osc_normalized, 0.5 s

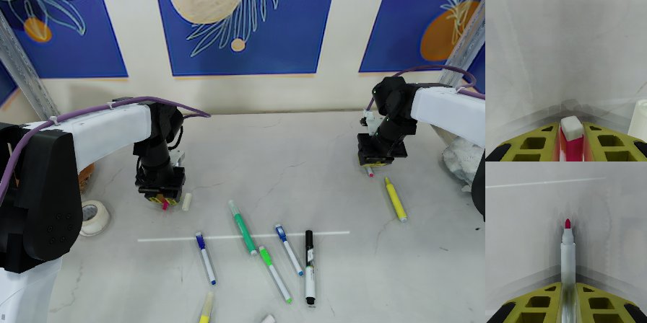R 532 -311 13, 23 -2 -97, -6 -100 0, 8. L 436 199 12, -2 2 -100, -11 -99 -1, 13. Camera 40 38 560, 68 -3 -73, -4 -100 0

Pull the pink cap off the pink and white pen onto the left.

[0.012, -0.007, -0.004, -0.005, -0.008, 0.002, 0.59, 0.000, 0.006, 0.001, 0.001, -0.004, 0.002, 0.47]
